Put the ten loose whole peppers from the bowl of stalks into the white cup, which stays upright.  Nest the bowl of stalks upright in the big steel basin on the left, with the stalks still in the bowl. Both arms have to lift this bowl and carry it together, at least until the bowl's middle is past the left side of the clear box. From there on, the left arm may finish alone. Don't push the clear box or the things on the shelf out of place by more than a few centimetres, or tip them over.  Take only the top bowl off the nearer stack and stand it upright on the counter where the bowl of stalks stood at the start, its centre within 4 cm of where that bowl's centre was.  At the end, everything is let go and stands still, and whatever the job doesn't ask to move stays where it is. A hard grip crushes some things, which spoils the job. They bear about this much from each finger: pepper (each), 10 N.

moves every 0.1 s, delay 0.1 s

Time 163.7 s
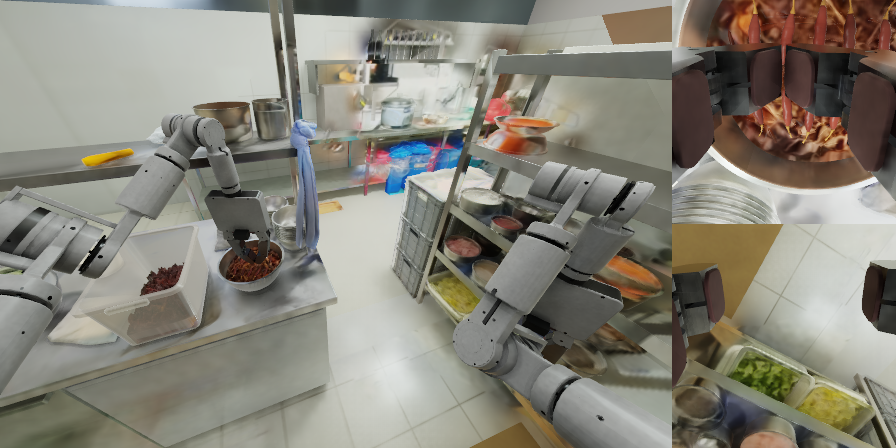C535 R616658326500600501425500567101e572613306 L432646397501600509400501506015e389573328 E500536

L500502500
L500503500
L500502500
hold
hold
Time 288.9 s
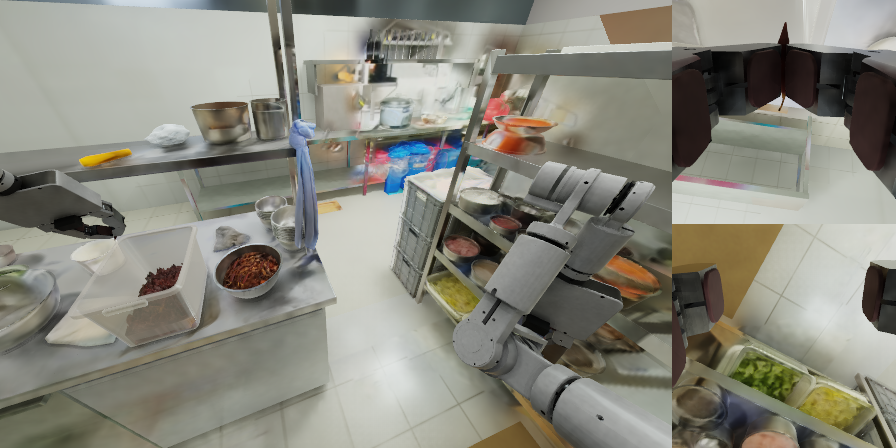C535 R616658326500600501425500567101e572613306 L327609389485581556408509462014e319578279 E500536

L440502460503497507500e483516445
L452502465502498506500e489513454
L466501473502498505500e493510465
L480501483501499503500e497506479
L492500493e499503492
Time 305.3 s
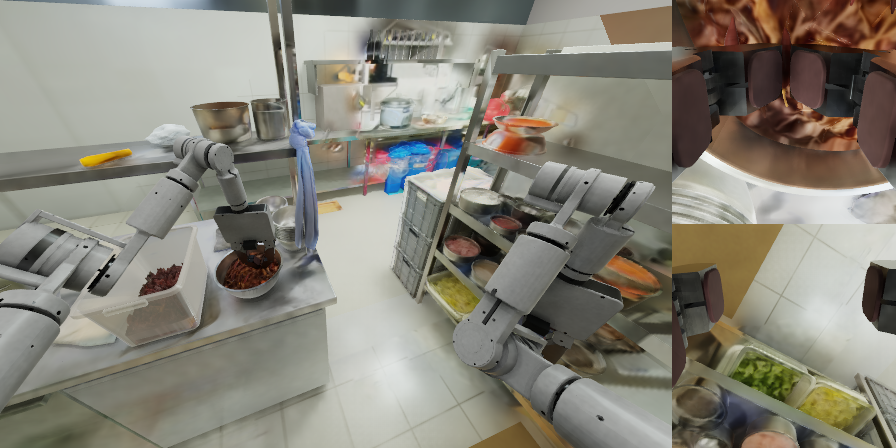C535 R616658326500600501425500567101e572613306 L432659404500599517400501493013e389584327 E500536

L500497500
L500497500
L500493500
L500490500
L500489504
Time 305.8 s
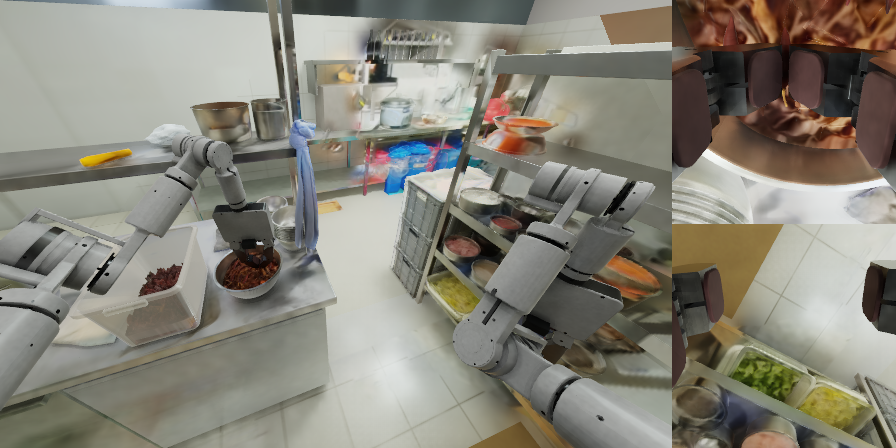C535 R616658326500600501425500567101e572613306 L431657404499599516400501492013e389582327 E500536

L500490508
L500489510
L500490509
L500494505
L500498501
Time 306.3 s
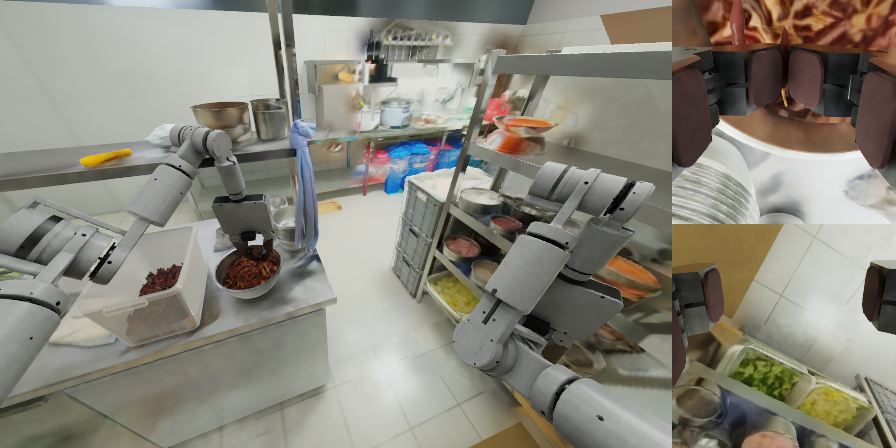C535 R616658326500600501425500567101e572613306 L431652407500599516400501492013e392577328 E500536

hold
hold
L500494501501499500500e500497500
L499478500503496501500e497490501
L498459499506492502500e492481501
L496445496509489502500e488473501
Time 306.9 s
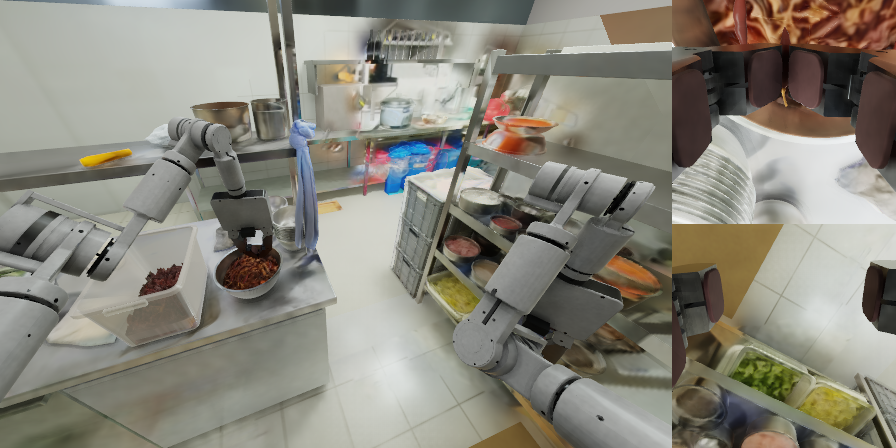C535 R616658326500600501425500567101e572613306 L431646408497598519401500487013e391574328 E500536

L493440491510487502500e485470500
L488440487511486503500e485468498
L485445484511487504500e486468497
L484455483509488504500e487471496
L485467485508490503500e490478496
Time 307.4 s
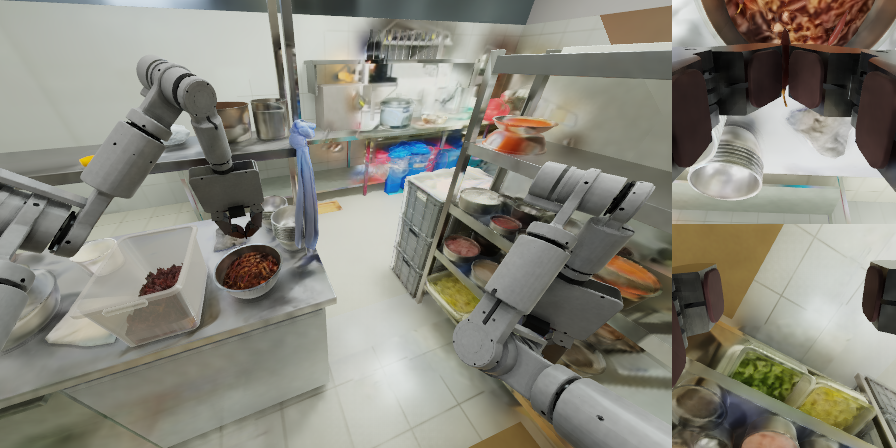C535 R616658326500600501425500567101e572613306 L426617401486593534407500463013e384559328 E500536

L490480491505495502500e492488497
L495492497e497495499
L499499499
hold
hold
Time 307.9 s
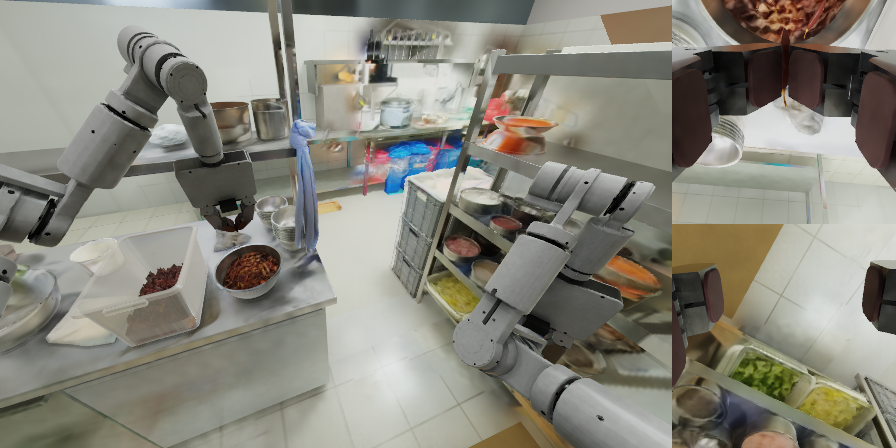C535 R616658326500600501425500567101e572613306 L423609398482590539410500456013e381554327 E500536

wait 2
L496500501e497501499
L487499504501500499500e487503497
L474499508501501497500e473507494
L459498510502502497500e460510490
L446498510503502496500e450514484
L435499509504502496500e443517478
